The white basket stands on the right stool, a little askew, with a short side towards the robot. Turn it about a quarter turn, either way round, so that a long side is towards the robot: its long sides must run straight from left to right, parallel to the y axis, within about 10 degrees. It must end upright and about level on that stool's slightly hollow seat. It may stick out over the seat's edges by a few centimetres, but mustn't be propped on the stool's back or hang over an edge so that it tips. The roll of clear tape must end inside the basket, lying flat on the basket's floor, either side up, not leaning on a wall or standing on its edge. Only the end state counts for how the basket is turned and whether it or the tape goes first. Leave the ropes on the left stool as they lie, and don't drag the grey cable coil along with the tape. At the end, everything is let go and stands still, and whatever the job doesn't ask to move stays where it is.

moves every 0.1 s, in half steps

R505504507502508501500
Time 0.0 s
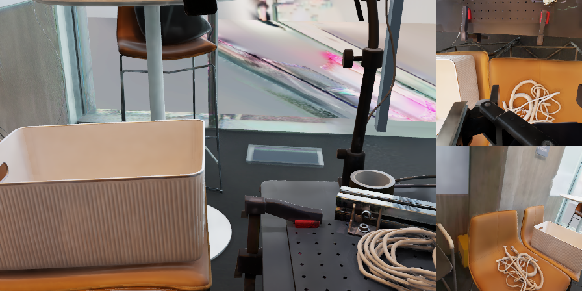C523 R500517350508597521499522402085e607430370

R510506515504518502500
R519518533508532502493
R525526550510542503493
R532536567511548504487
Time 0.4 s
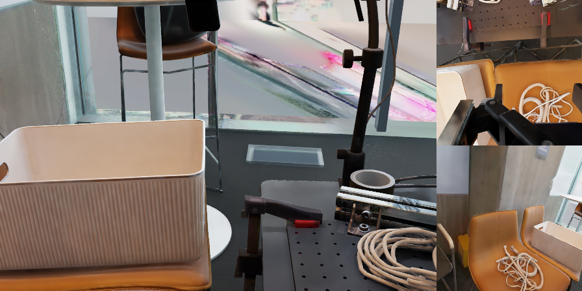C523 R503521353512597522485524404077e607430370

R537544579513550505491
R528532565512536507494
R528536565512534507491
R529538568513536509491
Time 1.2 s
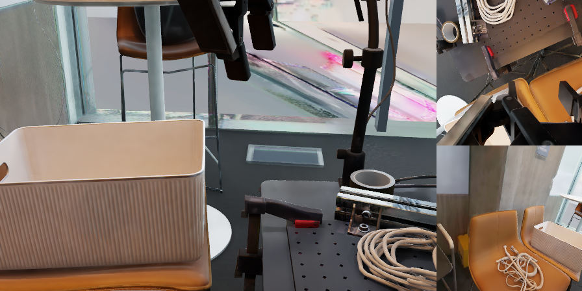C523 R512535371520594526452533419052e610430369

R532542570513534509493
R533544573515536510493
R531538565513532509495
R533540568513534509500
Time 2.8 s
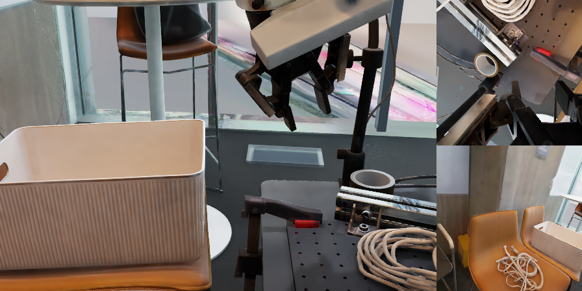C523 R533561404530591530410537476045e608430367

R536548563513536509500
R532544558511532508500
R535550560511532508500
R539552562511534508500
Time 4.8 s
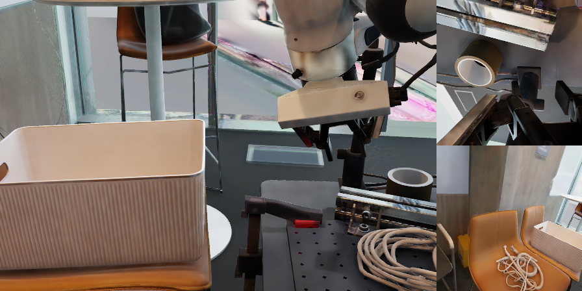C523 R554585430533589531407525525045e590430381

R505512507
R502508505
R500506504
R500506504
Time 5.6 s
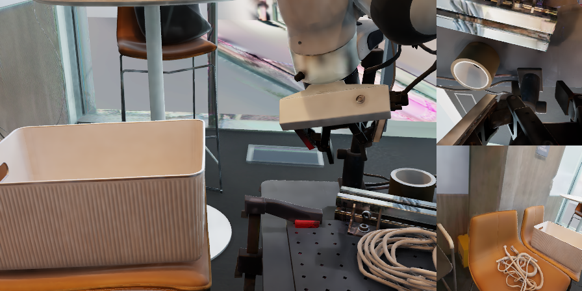C523 R554587431532590531407524526045e589431383

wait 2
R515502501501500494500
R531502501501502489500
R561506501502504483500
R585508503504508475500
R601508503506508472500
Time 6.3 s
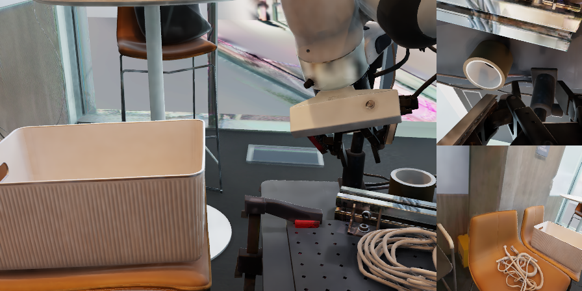C523 R561588431538587531409530528045e589431384

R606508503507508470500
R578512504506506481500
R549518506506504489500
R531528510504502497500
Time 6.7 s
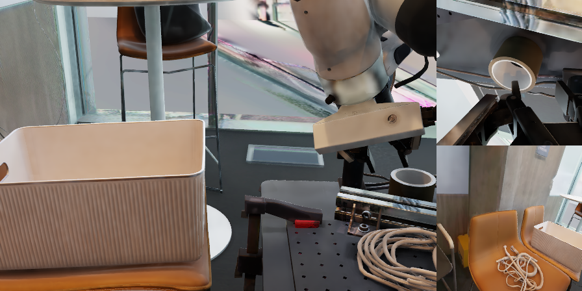C523 R571590431545583532412536531045e588431387

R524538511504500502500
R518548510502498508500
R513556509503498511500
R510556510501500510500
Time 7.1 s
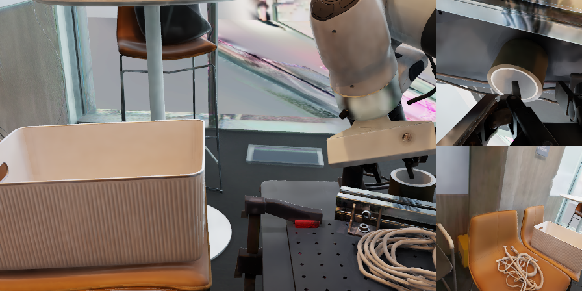C523 R575597433541584536410531530045e584433395

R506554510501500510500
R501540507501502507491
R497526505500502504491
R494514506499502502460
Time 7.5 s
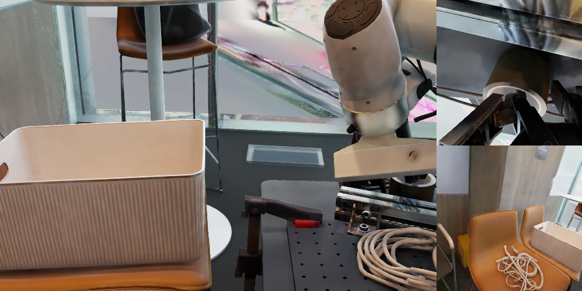C523 R576602433539585536409528531034e581436403

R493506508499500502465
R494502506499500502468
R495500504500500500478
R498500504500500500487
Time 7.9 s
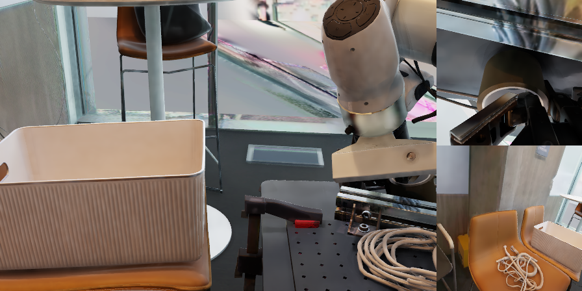C523 R576603434538585536409528531012e581437404

R498500504500500500488
R498500504500500500488
R498500504
R498500504
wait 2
R493482501500500496490
R489466499498502492490
R481436494495502484490
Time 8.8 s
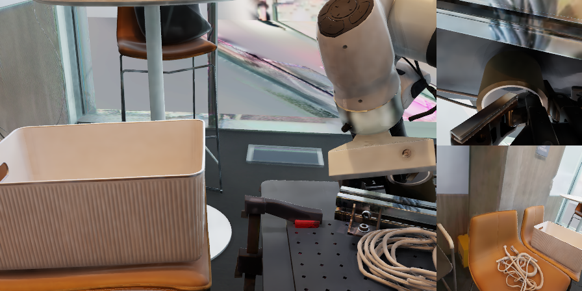C523 R575602434540586533410530532012e581436402

R473410490495502479490
R461388488495494479490
R452376483492486482490
R442392482484476491490
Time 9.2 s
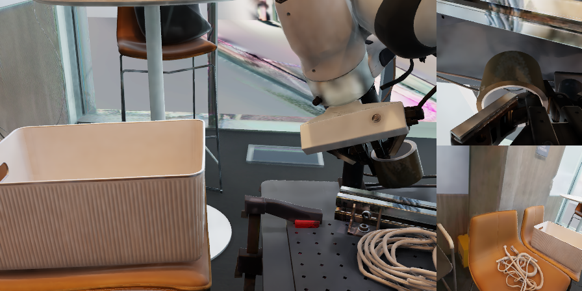C523 R566590432546585527412538530011e585432390

R435410481479468500490
R457436483484472500490
R456450485482470504490
R447460485478466506490
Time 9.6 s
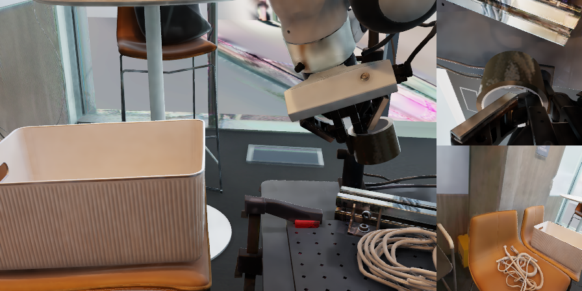C523 R557583432540588526408537516011e591430381

R431464485474462511490
R418466487473458517490
R413468492473456520490
R414470494473456520490
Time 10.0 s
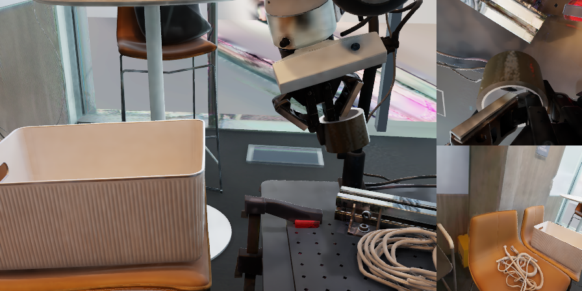C523 R544579432526594520405529490011e593430379

R413472496476454519490
R411474497478454520490
R407480499480454521490
R404484500480452521490
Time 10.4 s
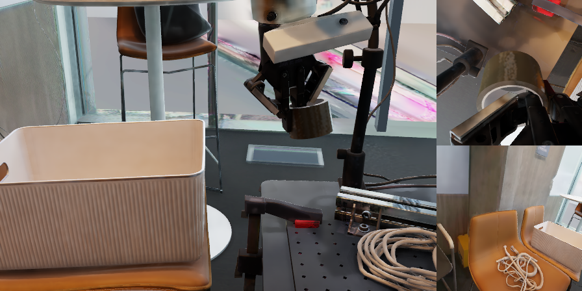C523 R530575435511598515407516467011e594430381

R432492495484466512490
R428496497486464513490
R421498498486462513490
R432498495489468512490
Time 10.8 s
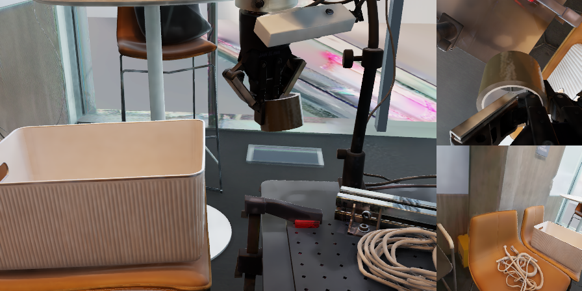C523 R521573437502599512412507452011e591430383

R426498498489466512490
R417500502490462515490
R428500499492468511490
R419502502492466511490
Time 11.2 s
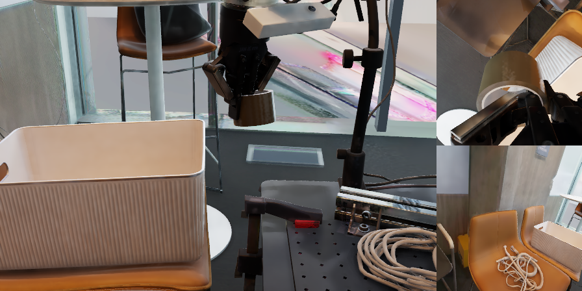C523 R510573441492599508422499438011e586431387

R412502502493462512490
R418502501493466512490
R412506502495464513490
R407508504495462513490
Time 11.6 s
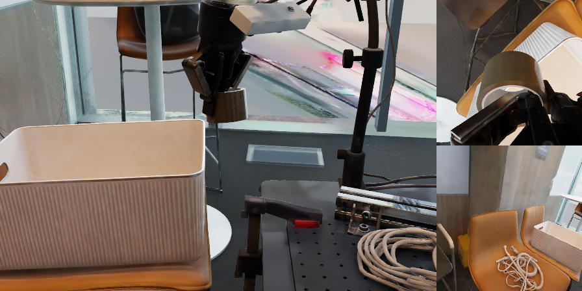C523 R499573444485599505433494426011e580433391

R411508500496464511490
R402512499496462511490
R396514498498462512490
R398514499498464512490
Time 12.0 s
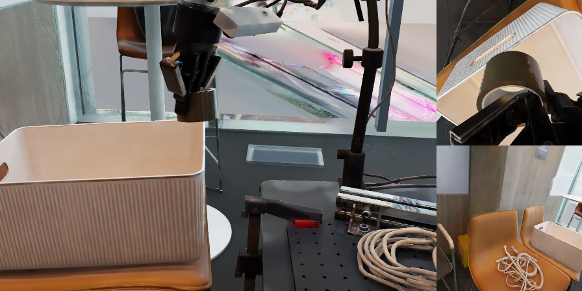C523 R487574447479598502447491415011e573437395

R397518501500464513490
R395522504500462512490
R396524503500462512490
R392528502500464512490
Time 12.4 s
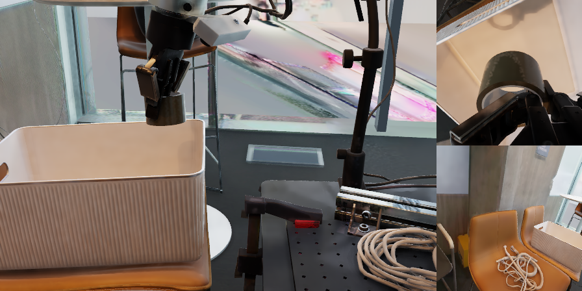C523 R475577451474597501463491407011e565442401

R390532501500464513490
R386534500500464513490
R412526495499472511490
R411528492499474511490
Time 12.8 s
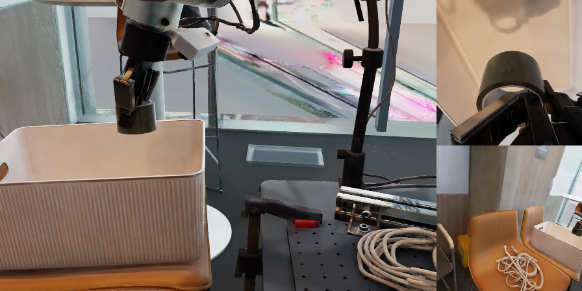C523 R463582454471596498478492403011e558449408

R408532493501472510490
R399536493502470513490
R414528490501476510490
R416538491501476510490
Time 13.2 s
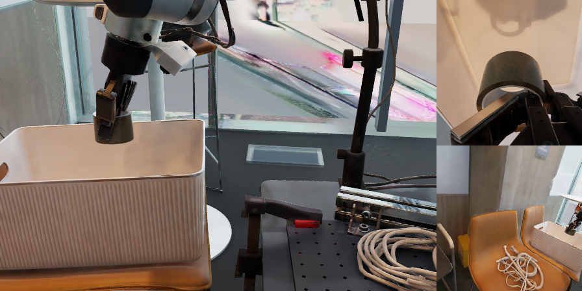C523 R454587456468595497488493401011e553455412

R418546492502474508490
R411554492502472508490
R426540489501478507490
R436552483501484507490
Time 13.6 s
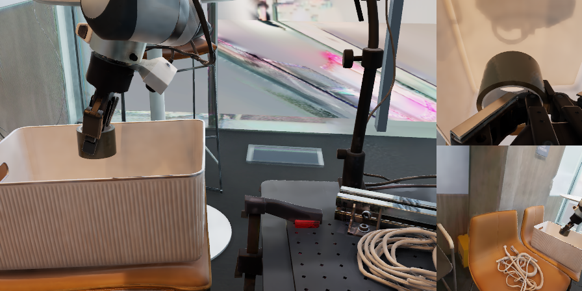C523 R445595458466594496497495400011e547464416

R446562478499490506490
R451576473500490504490
R458558473498492504490
R456562472498492504490
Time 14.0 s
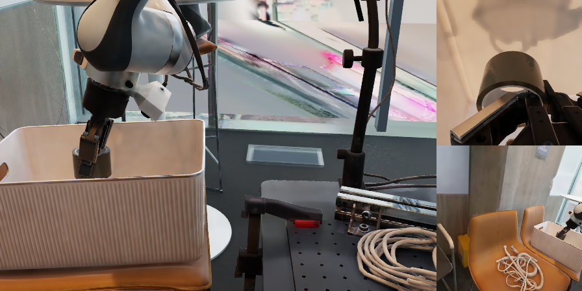C523 R442607458466594495500495400011e542474420

R456560472500494504490
R454560471500494504490
R457550470500494504490
R459544471500494504490
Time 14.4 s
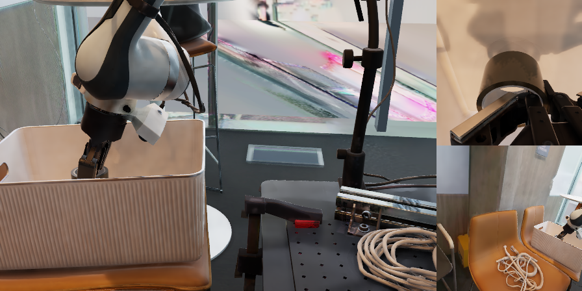C523 R440617457465594495499495400011e539482422

R461534472500494504490
R462526473498492504490
R463520471498492504490
R465510472499494502490
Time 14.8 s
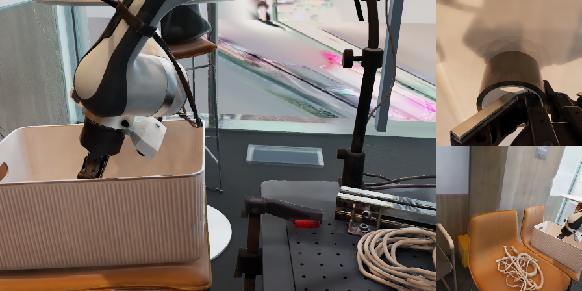C523 R439623457465594495500495400011e537487422

R468508471499494502490
R468506471501494503490
R471508470501494503490
R471508470501494503490
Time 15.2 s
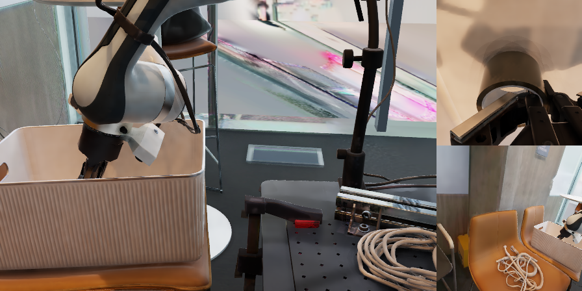C523 R438625457465593495500495400011e537489423

R471506473499494502490
R471502473499494502490
R473496474499494502490
R473494474499494502490
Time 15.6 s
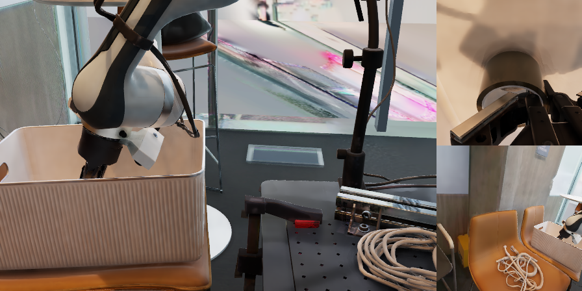C523 R438627457465593495500495400011e536491423

R474492472499494502490
R477492471499494502490
R477492471499494502490
R480494473
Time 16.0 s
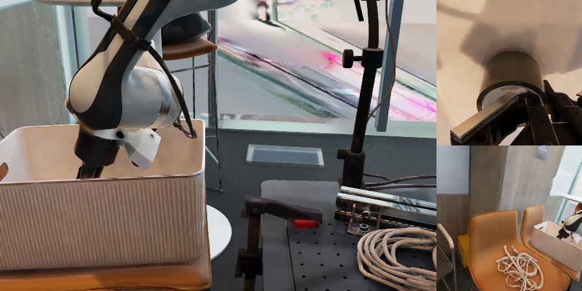C523 R436627455464593495501495400011e536491422

R485494481
R493496492
hold
R504500502
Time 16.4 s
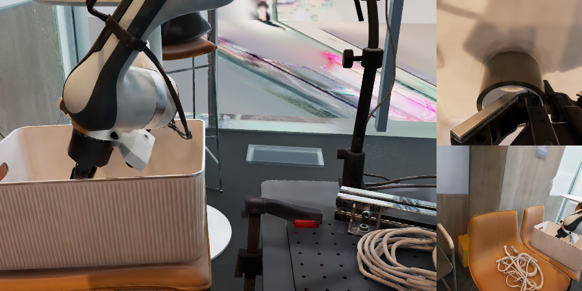C523 R434626453464593494503495400011e535491421

R505500503
R506500501
R506500501
R504500500
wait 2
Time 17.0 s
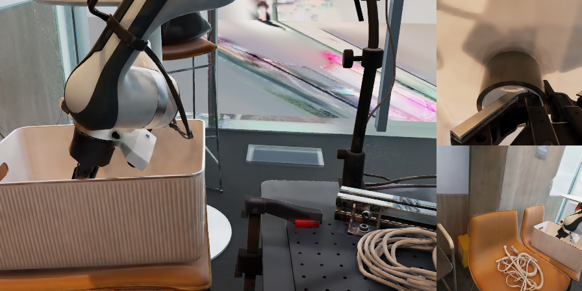C523 R435626454464593494503495400011e535492421

hold
hold
hold
R499498497500500500521
R499498497500500500521
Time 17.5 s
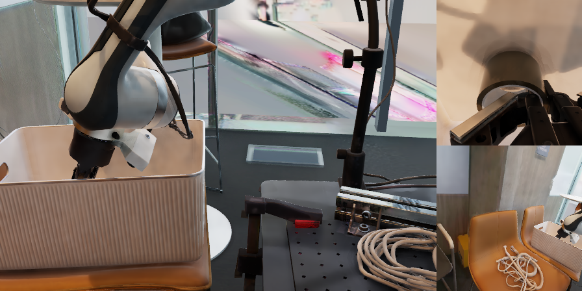C523 R435626454464593494503495400016e535492421

R500498500500500500520
R500498500500500500510
hold
hold
